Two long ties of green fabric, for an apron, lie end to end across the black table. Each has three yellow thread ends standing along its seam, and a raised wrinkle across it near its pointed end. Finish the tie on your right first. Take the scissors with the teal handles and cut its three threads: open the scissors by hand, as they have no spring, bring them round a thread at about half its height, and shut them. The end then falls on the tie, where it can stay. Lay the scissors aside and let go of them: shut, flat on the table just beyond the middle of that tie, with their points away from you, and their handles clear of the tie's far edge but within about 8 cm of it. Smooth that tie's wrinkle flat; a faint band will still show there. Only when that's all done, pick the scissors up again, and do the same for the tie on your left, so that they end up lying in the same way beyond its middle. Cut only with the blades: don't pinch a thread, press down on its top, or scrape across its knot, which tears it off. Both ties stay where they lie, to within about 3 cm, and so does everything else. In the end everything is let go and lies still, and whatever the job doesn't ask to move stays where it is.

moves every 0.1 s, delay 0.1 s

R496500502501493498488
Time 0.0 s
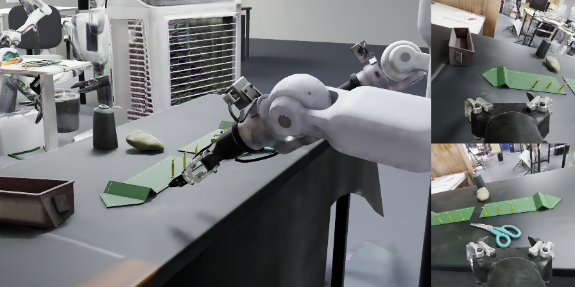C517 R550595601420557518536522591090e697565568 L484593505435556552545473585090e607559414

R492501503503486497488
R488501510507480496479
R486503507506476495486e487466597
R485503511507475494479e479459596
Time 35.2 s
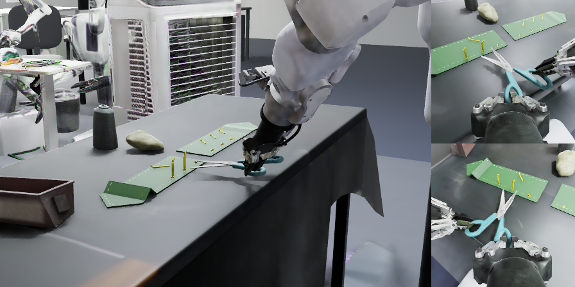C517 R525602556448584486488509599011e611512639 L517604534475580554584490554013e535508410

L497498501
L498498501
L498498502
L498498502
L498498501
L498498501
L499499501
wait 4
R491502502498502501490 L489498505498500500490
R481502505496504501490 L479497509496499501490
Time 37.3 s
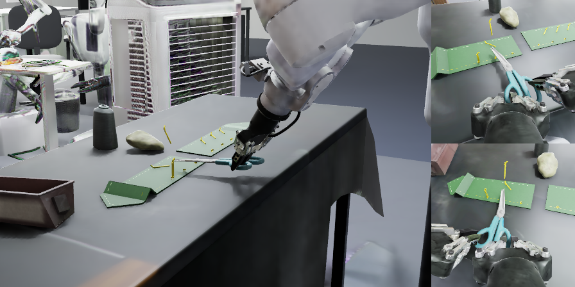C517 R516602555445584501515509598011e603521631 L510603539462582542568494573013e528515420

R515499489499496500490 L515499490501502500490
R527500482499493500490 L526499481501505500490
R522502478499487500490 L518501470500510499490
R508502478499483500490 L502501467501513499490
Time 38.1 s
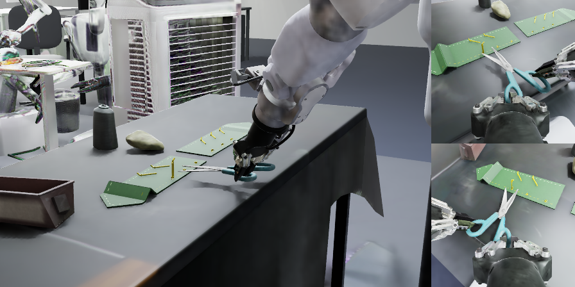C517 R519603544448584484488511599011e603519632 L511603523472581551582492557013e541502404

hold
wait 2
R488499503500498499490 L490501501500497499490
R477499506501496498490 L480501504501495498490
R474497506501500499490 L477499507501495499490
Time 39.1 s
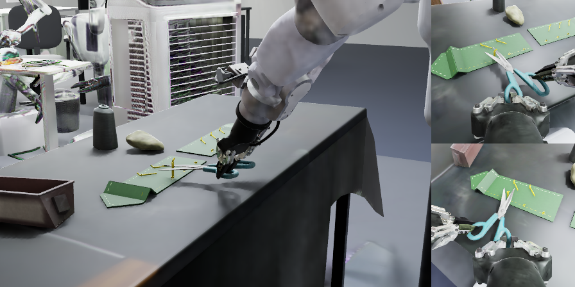C517 R509602545448585488494510599011e597519628 L503602526467582547574491567013e537505407

R503500488501514499490 L511500506499485500490
R502500492500508500490 L507500504499492500490
R501501496 L504501502
R500500498 L502500502
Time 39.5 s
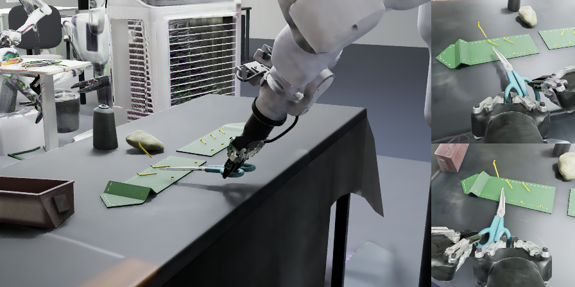C517 R510602543448585497510509599011e593523623 L506603527459582540562493578013e534510412

R500499498 L502500502
R500499498 L502500502
R500499498 L502500502
R500499498 L502500502
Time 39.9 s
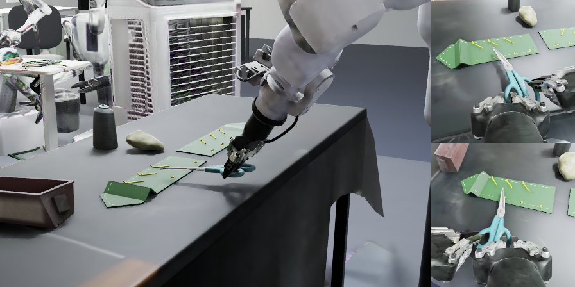C517 R510602543448585497510509599011e593523622 L506603527459582540562493578013e534510412

R500499498 L501500502
R500499498 L501500501
R500499498
R500499498
R500499498
R500499498
R500499498500500500514
R500499498500500500510
R500499498500499500509
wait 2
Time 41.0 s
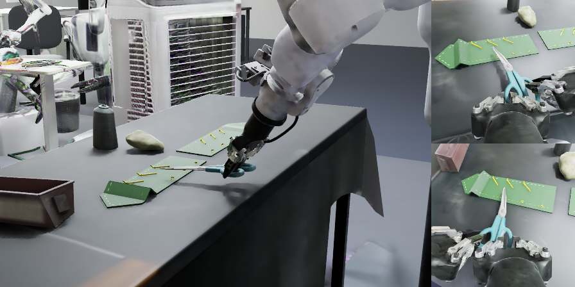C517 R510602542448585497510509599020e593523622 L506602527459582540562493578013e534510412

hold
R503488501
R507476501
R512469515 L483499504500501500490
R517471530 L466498509500503501490
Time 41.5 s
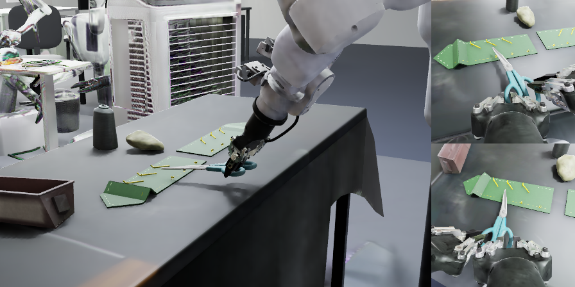C517 R513597542448585496509510599021e594521625 L506602528461582541563492577013e533510413

R520481540 L445496512500503502490
R521486534 L437497513500504502490
R521492527 L430496514501504503490
R518494525e528498516 L429498514501504503490
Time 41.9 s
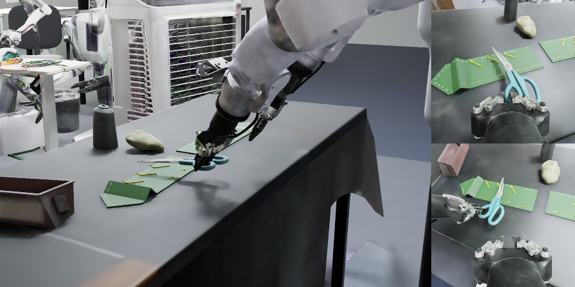C517 R521590554448585496509510599021e604515634 L488601535463581546569491572013e530510417

R510498515e516500509 L429500514500503503490e485509523
R503500508 L429501514500503503490e484509527
R499501504 L430503514500504502490
R500501505 L430506512500504502490
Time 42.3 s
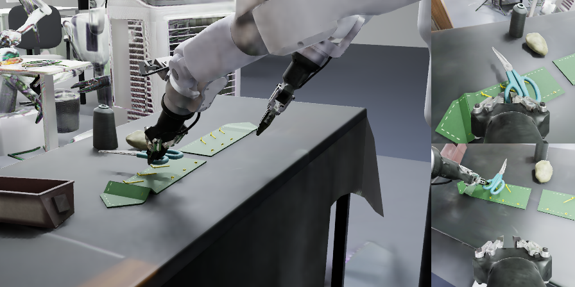C517 R524588558448585496508510599021e610515638 L462601544465579550575492565013e524513427

R500502505 L434509510
R500502505 L440514508499500502490
R500501504 L457518504
R499501504 L470521499
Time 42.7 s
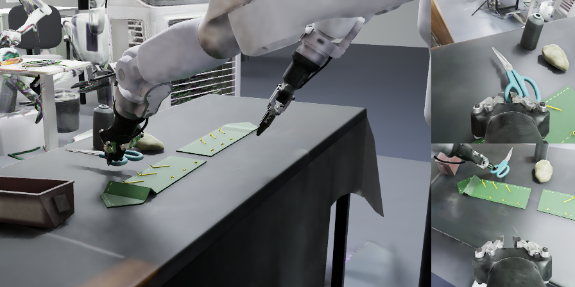C517 R524588558448585496509510599021e610515638 L440604550466578553579493561013e517515441

R499501503 L485517495
L494513495e496496508
L497507495499499500514e497493503
L497503496499499500509
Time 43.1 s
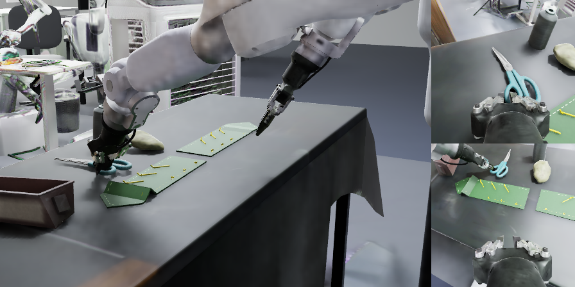C517 R524588559448585497509509599021e610515638 L435609551465578552578493562013e515516446

L497500497500499500507
L498501496
L498502496
L498502496
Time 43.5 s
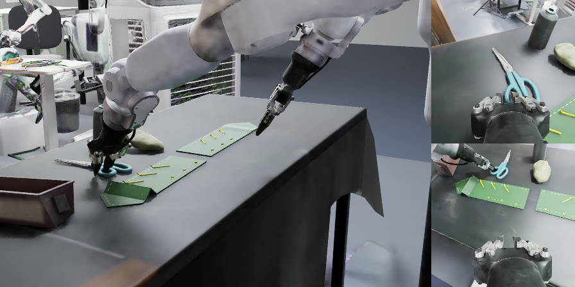C517 R524589559448585497509509599021e610515638 L435609551465578552578493562021e515515447

L499494494
L502486493
Re498494500 L503479493
Re498494501 L504477496
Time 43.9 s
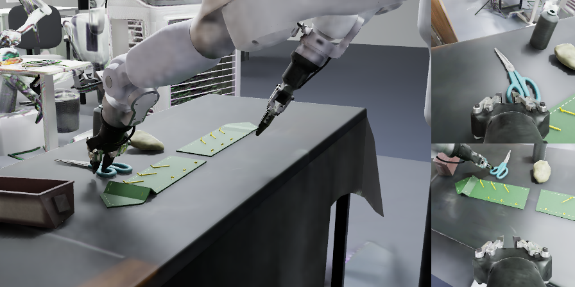C517 R524589559448585497509509599021e610514638 L435606548465578552578493563021e516513444

L516477480496506499479
L528478464492511498479e507468468
L534486453491513499488e511467464
L538495452490515499500
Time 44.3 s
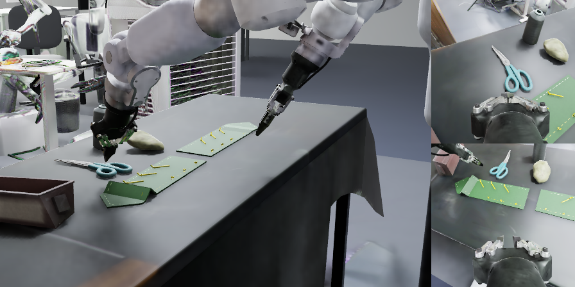C517 R524589559448585497509509599021e610513638 L443598538471582550583496555000e518505434

L538502455490513497500
L532501461492511498500
L518501479496506499500
L506501493
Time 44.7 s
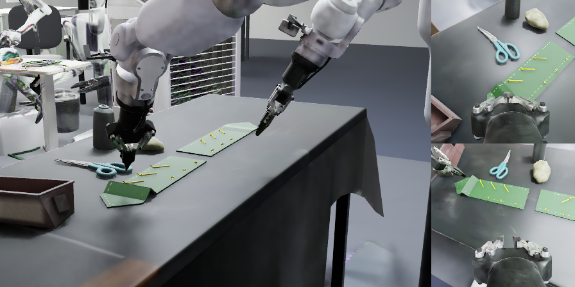C517 R524589559448585497509509599021e610513638 L456598522481588543592500540000e523498424

L502500501
hold
hold
hold
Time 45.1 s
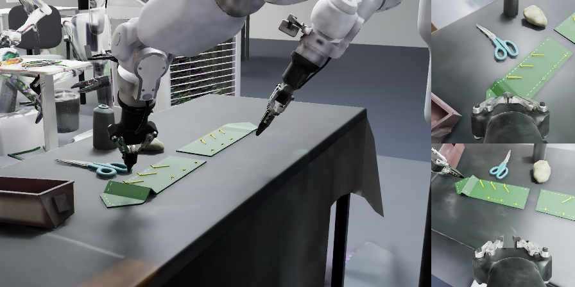C517 R524589559448585497509509599021e610513638 L457598521482588543592500540000e523498423

hold
L502509502
L503517503
L504522502
L501520498
L499517497e496497507
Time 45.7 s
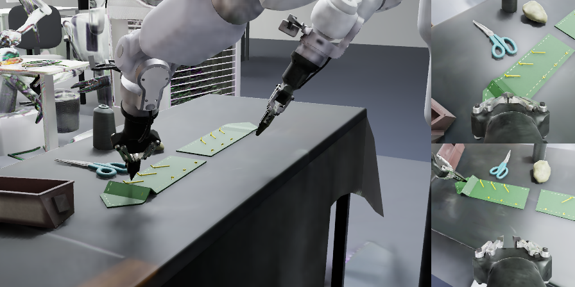C517 R524589559448585497509509599021e610513638 L458604522482588543592500539000e523499424

L498515496e495495507
L499512496
L499510496
L497506494
